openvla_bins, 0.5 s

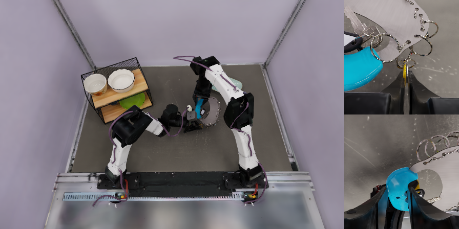R 144 -58 990, 3 50 86, 95 26 -19, 29. L 148 66 1001, 99 10 12, -2 86 -50, 5. Camera 960, -3 -49 -87

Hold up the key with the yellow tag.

123 131 136 128 120 112 0 109 133 133 127 103 112 3
